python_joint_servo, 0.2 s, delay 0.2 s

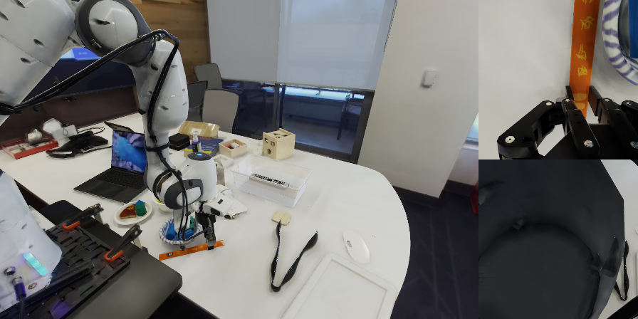R joints -28 49 -2 -133 -12 183 23, 398 -205 13, 0 0 -100, 66 75 0, 26. Camera -49 -614 642, 76 47 -45, 52 -85 -2
arm.servo_j([-0.486, 0.855, -0.030, -2.325, -0.201, 3.193, 0.401])
arm.gripper.move(0.026)

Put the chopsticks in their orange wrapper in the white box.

arm.servo_j([-0.534, 0.784, -0.023, -2.366, -0.219, 3.161, 0.374])
arm.gripper.move(0.000)
